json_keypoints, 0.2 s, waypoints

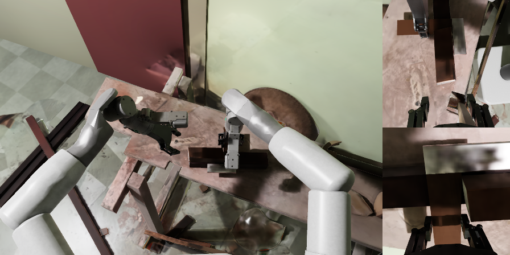R 538 -106 59, 2 0 -100, 6 100 0, 42. L 503 78 163, -2 -57 -82, -100 5 -1, 57. Camera 72 17 1081, 47 1 -88, -2 -100 -2
{"right": {"points": [535.4, -106.2, 178.5, 535.9, -136.7, 58.4, 539.7, -75.0, 58.7]}, "left": {"points": [505.3, 145.4, 262.4, 464.5, 79.4, 163.0, 541.5, 75.6, 163.9]}}

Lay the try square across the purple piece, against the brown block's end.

{"right": {"points": [540.3, -105.3, 177.0, 541.9, -115.1, 57.0, 543.2, -95.2, 57.0]}, "left": {"points": [505.2, 145.3, 262.3, 464.4, 79.7, 162.6, 542.0, 75.8, 163.7]}}
